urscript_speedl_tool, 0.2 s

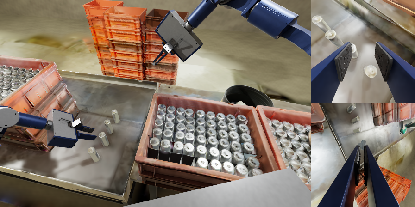R 8 312 558, -58 80 16, -70 -59 40, 5. L -287 578 373, 58 77 28, 48 -4 -88, 37. Base. Head -12 46. Camera 721, 0 71 70, 100 -1 0

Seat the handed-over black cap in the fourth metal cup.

speedl(in_tool([0.000, 0.000, 0.000, 0.00, 0.00, 0.00]), a=5) # right
rq_move(247) # right
speedl(in_tool([0.670, -0.058, 0.096, -0.15, 1.71, -0.34]), a=5) # left
rq_move(148) # left
set_base([0.000, 0.000, 0.00])
set_head([0.00, 0.00])
